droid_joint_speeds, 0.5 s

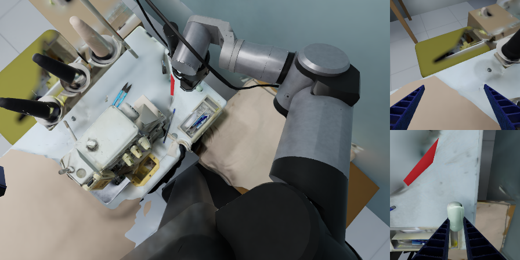R joints -34 -62 41 -93 -65 79 -70, 325 -344 43, 0 0 -100, 19 -98 0, 25. L joints -3 29 24 -126 46 74 103, 437 331 230, 78 -19 -60, -26 -97 -3, 103. Camera 169 -201 727, 2 -4 -100, -60 -80 2

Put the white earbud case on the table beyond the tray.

[-0.01, 0.03, 0.03, 0.08, 0.01, -0.04, -0.10, 1.00, 0.00, 0.00, 0.00, 0.00, 0.00, 0.00, 0.00, 0.00]
